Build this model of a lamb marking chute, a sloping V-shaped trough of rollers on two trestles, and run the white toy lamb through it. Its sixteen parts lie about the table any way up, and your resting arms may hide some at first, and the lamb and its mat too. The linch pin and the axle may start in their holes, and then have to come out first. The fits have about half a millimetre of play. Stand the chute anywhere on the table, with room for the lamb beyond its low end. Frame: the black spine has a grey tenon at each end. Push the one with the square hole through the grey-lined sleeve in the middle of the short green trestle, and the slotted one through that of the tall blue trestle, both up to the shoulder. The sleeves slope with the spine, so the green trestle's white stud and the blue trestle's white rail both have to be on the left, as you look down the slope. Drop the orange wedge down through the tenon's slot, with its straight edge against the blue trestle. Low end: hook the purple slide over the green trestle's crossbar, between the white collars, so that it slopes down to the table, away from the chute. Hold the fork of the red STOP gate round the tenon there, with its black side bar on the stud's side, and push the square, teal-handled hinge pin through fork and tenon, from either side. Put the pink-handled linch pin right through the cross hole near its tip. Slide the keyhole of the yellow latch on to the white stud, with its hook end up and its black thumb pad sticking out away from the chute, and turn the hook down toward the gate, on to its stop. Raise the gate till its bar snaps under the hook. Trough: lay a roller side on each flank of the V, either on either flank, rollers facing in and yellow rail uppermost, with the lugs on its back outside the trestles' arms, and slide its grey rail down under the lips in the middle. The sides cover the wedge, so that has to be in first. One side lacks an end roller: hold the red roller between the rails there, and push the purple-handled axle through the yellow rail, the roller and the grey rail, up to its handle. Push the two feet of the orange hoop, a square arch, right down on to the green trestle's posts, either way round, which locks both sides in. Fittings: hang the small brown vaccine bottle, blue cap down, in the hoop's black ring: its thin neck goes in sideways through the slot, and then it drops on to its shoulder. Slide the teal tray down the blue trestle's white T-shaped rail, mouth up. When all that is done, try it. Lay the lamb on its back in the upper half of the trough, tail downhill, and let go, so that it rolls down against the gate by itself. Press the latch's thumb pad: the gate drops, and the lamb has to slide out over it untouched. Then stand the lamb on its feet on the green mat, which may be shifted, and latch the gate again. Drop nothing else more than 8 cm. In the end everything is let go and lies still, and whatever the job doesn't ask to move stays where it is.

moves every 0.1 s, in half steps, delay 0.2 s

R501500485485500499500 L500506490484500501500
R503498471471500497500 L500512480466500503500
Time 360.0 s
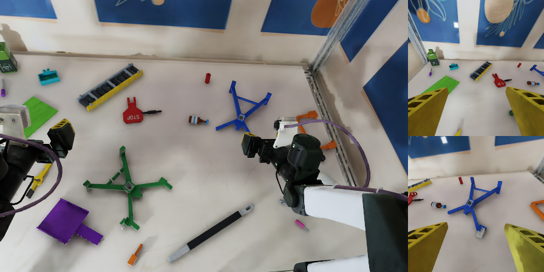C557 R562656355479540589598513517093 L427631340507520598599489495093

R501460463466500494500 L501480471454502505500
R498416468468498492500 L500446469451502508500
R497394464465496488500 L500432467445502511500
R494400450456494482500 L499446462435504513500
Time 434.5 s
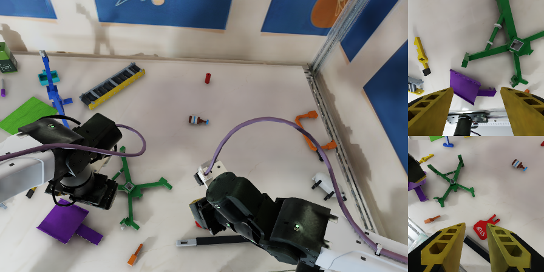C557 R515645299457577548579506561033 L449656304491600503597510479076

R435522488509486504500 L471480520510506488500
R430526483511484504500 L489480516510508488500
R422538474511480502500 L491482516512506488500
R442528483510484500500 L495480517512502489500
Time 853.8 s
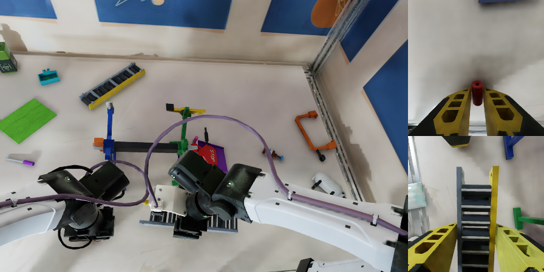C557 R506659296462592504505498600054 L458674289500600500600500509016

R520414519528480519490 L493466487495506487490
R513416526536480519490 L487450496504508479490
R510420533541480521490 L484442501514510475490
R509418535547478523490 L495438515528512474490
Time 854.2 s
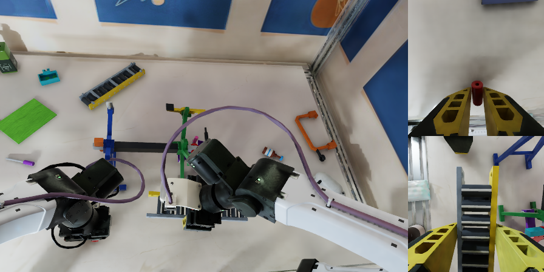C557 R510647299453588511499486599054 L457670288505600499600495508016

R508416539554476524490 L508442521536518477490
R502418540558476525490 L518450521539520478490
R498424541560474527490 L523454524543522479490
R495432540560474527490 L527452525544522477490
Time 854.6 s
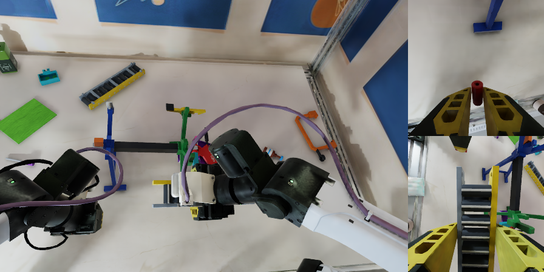C557 R512636303444579524491466594054 L456659291518597515598481501016

R495434540560474525490 L533446534550524476490
R493430538562474527490 L538440538554524473490
R491424538565474528490 L542438539556526473490
R493420536567474530490 L544434540556526473490
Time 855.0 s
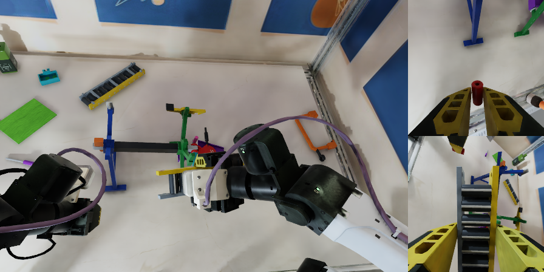C557 R514629308434568534486445582054 L458651294530590532595473488016

R490416534567474530490 L547428544558526473490
R490412534569474529490 L547424544559526470490
R488410535569474529490 L547420542561526470490
R489408537571476529490 L546414540563524467490
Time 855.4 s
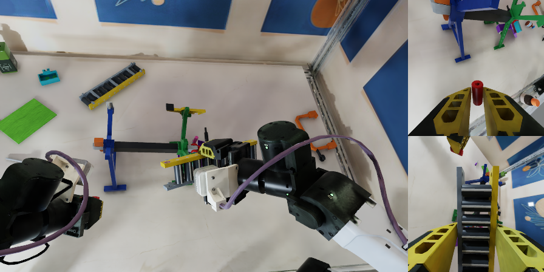C557 R515622314425552540485427566054 L462643297543577547590468471016

R487406537573478529490 L547408542565524467490
R484406542577482528490 L543404543565524467490
R480406547578484526490 L542400541567524467490
R464416556574490522490 L539396535567524469490
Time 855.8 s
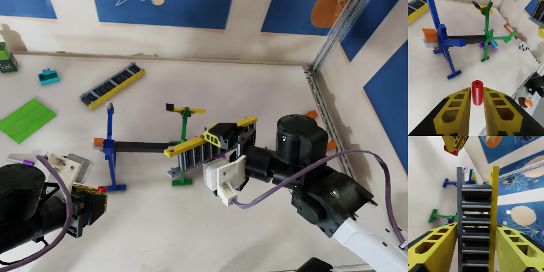C557 R514614320417533544488411544054 L467635300557559557582466454016

R451422562571494519490 L539394531569524468490
R458432549560498517490 L531406525558520473490
R451444542547498513490 L528406521558518473490
R444450539539498511490 L528402517560518472490
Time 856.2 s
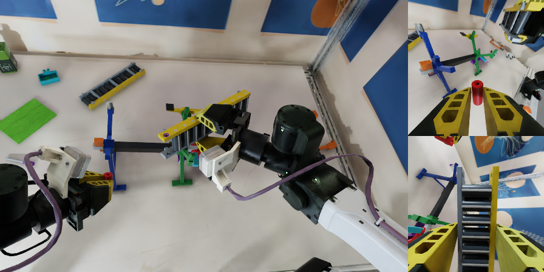C557 R509611329414520546490403524054 L471626304567540562574469440016

R446456539532500510490 L523412516556516475490
R469450530529502511490 L521404514560516474490
R489440518529506513490 L521396514566518471490
R498432513529506515490 L523392514570520470490
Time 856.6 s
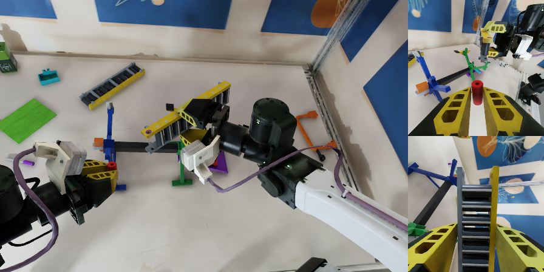C557 R501614333412520543487403519054 L474618307574522563567473431016

R498434513527506515490 L523388512574520470490
R498438511525506514490 L525386512576520469490
R498440511525506514490 L522390510574518470490
R500444508523504512490 L515402501562514474490
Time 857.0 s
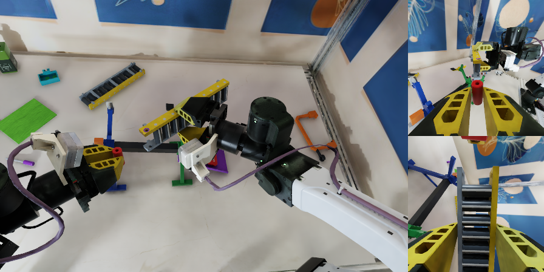C557 R500612334412517544489402515054 L478610313581499559558484420016

R501454506518504511490 L509424494547510481490
R500464502514502508490 L506436489538506485490
R500474500509502506490 L507456495526504489490
R502482498505500503490 L508468498520504490490
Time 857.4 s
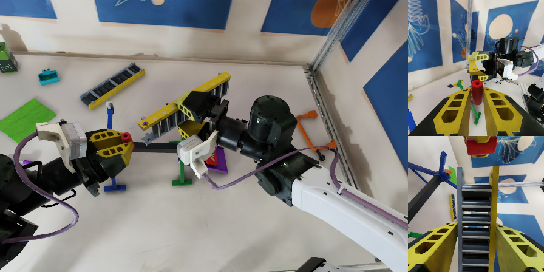C557 R500608335412511546492401509054 L481606315583488554553491416016

R502488498 L506468499519502490490
R502494498 L508464498519502490490
R502496498 L510462498519502490490
L510460498519502490490
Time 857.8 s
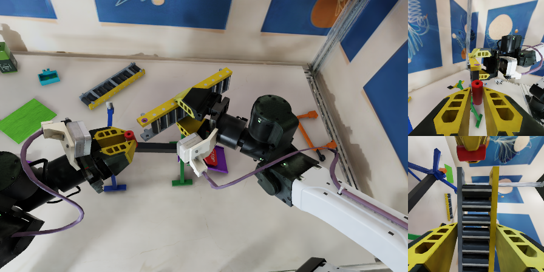C557 R500606335412509547494400507054 L482608317583489554553490416016

L506456497519502490490
L503450493520502490490
L500448492520502490490
R502504500 L500450492520502490490
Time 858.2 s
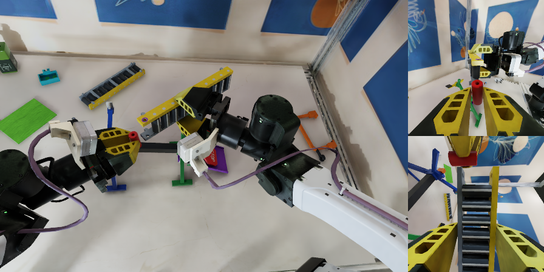C557 R500605335412508547494400506054 L483609318584490554553490416016

R502504500 L500452492520502490490
R502504500 L498454492520500490490
R502504500 L498456492519500490490
R500506500 L498464492515500493490
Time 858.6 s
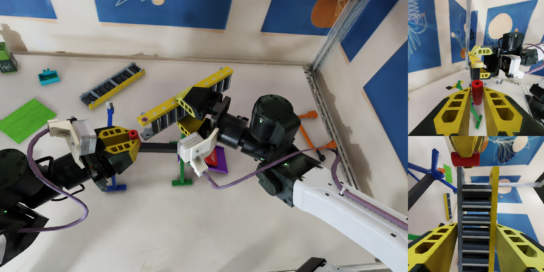C557 R500605335412508547494400506054 L483607318584488553553491415016

R500506500 L501474494511500494490
R500506502 L501482494507500497490
R500506502 L499490496
R500506500
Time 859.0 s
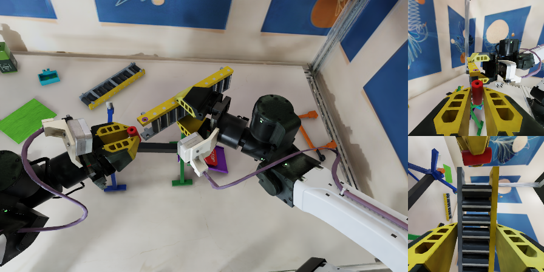C557 R500605335412508547494400506054 L484603317584482552552495414016

R500506500
R500506500
R500504500
hold
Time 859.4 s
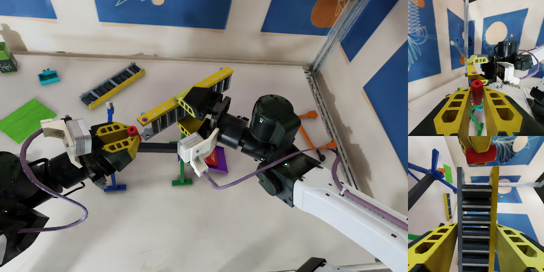C557 R500605335412508547494400507054 L484603317584482551551495414016

hold
hold
hold
L498504502
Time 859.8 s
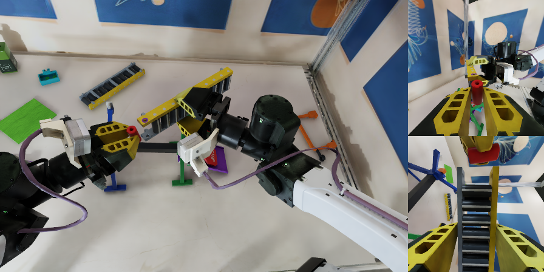C557 R500605335412509547494400507054 L483603316584481551551495414016

L500504502
L503504504
L505504507500498500490
L506504509
L506506511
L509508513
L509510513498498500490
L508506509
L505502507
